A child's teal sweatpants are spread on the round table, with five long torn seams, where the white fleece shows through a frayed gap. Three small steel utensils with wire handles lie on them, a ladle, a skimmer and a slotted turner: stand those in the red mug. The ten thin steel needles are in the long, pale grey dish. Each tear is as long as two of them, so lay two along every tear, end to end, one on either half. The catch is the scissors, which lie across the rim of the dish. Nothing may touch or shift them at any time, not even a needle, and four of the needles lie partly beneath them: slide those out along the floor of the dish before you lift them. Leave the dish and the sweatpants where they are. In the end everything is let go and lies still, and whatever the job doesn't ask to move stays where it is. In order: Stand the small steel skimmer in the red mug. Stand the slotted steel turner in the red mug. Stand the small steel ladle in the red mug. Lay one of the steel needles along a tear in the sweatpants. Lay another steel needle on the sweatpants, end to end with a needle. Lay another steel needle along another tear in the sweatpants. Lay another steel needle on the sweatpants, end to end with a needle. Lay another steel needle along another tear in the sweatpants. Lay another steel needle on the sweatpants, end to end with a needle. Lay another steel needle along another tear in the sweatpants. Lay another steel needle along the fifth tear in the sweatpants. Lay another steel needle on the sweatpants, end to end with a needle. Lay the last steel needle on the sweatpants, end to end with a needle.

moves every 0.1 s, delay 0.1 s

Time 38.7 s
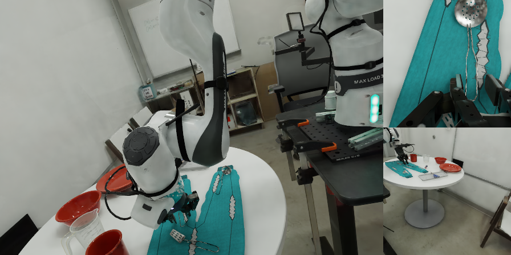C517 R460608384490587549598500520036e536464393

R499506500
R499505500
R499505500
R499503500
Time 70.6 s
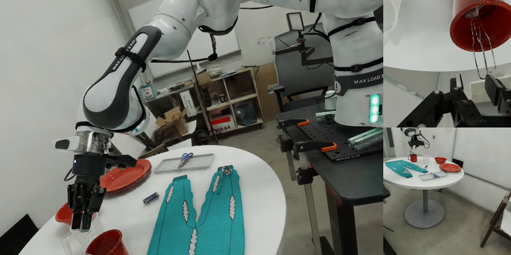C517 R409577358470580449585499448036e529476422

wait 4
R502491502
R505480505
R518472513503499499500
R532468522507498497500
R544478527512497494500
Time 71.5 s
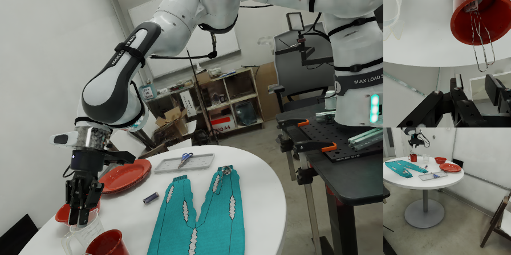C517 R409573359469580448585499448036e530473423

R551490530516497491500
R553502532518497490500
R553509534520498491500
R551511534521498491500
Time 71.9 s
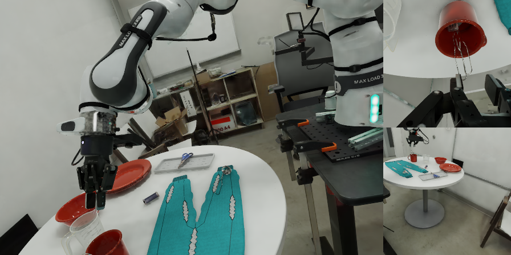C517 R421570365478587455588497452036e535462424

R548510532521498492500
R547507531521498492500
R546505532521498493500
R545504532520498493500
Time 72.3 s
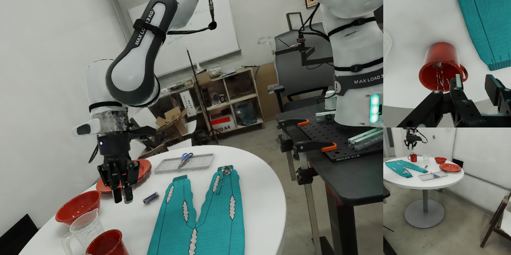C517 R435576372488595471589497455036e539455421

R545504532520498493500
R545503532520498493500
R544503530520498494500
R544503530520497495500
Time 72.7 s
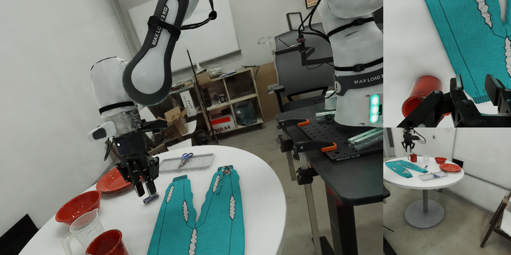C517 R447580380498599488591497458036e543449416

R544503529519497495500
R543502529519497495500
R542502529519497495500
R542501529519497495500
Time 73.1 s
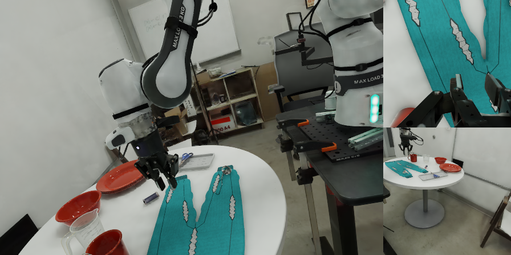C517 R460584388506600506592497461036e545446412

R541501527519497496500
R541501527519497496500
R541501526519497496500
R540501526519497496500
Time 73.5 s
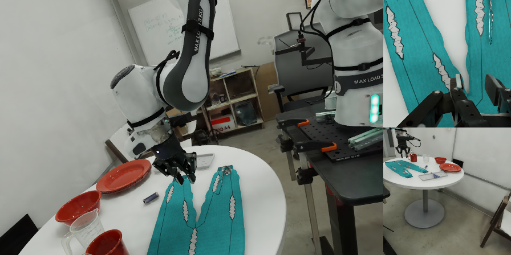C517 R473588396512596524593497464036e547444408

R536504523517497497500
R530505520515498498500
R524505517512498499500
R518505514510498500500
